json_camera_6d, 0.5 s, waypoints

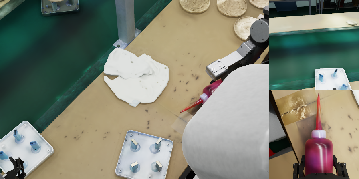R 272 1 1064, -29 62 73, -51 -74 43, 63. L -327 201 809, -58 -24 78, 72 -59 36, 70. Camera 962, 0 -49 -87
{"right": {"position": [0.272, 0.001, 1.064], "rotation": [-0.813, 0.247, -0.528, -0.508, -0.744, 0.434], "gripper": 0.063}, "left": {"position": [-0.327, 0.201, 0.809], "rotation": [-0.377, -0.768, -0.518, 0.721, -0.594, 0.356], "gripper": 0.070}}

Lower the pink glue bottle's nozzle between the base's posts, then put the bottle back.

{"right": {"position": [0.264, -0.016, 1.026], "rotation": [-0.803, 0.250, -0.542, -0.520, -0.737, 0.431], "gripper": 0.053}, "left": {"position": [-0.327, 0.201, 0.809], "rotation": [-0.377, -0.768, -0.518, 0.721, -0.594, 0.356], "gripper": 0.070}}
